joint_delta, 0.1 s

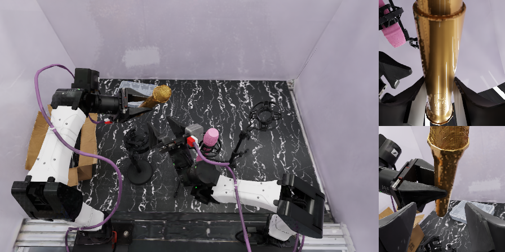R joints 68 93 55 70 39 -1, 267 87 355, 82 39 41, 53 -79 -31, 64. L joints -1 91 96 -64 57 -104, 338 135 347, 26 -85 -46, 94 11 32, 33. Camera -82 4 899, 53 0 -85, 1 -100 1

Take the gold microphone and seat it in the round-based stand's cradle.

L501496505502514507467
